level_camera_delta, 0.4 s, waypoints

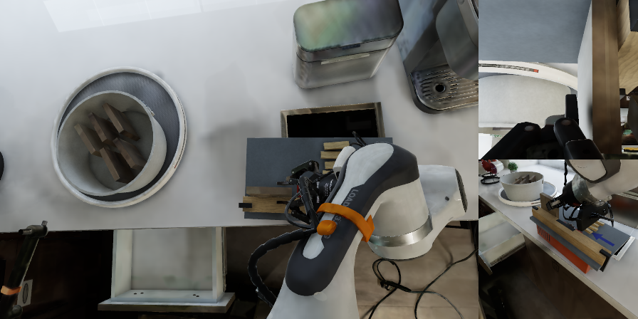R -14 717 54, -80 59 4, -4 2 -100, 40. Camera 881, -16 97 18, 99 16 0

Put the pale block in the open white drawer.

R503503503498499503460
